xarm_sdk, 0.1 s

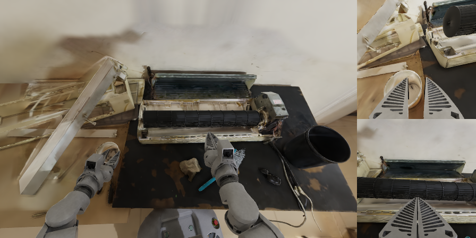R 550 -207 188, 85 -15 -50, -17 -98 0, 0. L 597 251 77, 73 -18 -66, -34 -93 -12, 41. Base. Camera 331 9 798, 47 -14 -87, -22 -97 4
right.set_servo_cartesian([549.7, -207.2, 188.2, 179.7, -59.7, -9.7])
right.set_gripper_position(0)
left.set_servo_cartesian([596.7, 250.5, 77.0, -169.8, -47.5, -27.5])
left.set_gripper_position(288)
base.move(0.0, 0.0, 0.0)

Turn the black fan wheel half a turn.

right.set_servo_cartesian([549.7, -207.4, 188.1, 179.7, -59.7, -9.7])
left.set_servo_cartesian([596.6, 250.7, 76.8, -169.8, -47.5, -27.5])
left.set_gripper_position(300)
base.move(4.7, -0.6, 0.1)
